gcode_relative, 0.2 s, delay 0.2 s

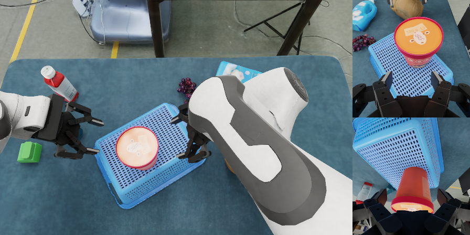R 461 -31 231, -4 64 -77, -98 -16 -8, 85. L 465 183 241, 0 -63 -77, -100 6 -5, 65. Camera 267 -50 843, 38 3 -92, 0 -100 -3

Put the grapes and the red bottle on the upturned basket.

T1 G91 G1 X43.3 Y-7.1 Z-18.5 A-5.5 B-5.0 C15.4 S85.0
T2 G91 G1 X43.0 Y37.7 Z-0.5 A6.8 B-1.6 C-4.4 S65.0
